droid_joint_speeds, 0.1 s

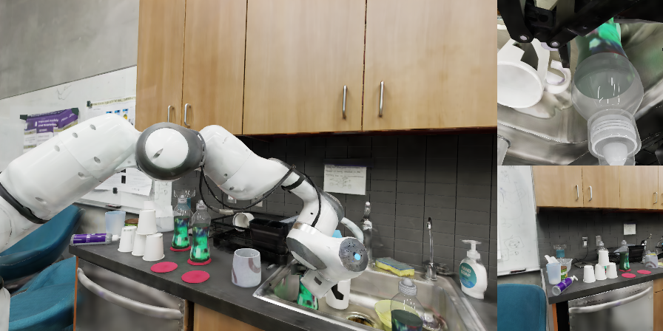R joints -42 50 -6 -81 81 118 56, 666 -427 150, 77 40 -49, -46 89 0, 88. Camera -163 -563 499, 91 41 0, 41 -91 4

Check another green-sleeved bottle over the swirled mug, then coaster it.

[0.07, 0.16, 0.04, 0.18, 0.02, 0.09, 0.04, 0.00]
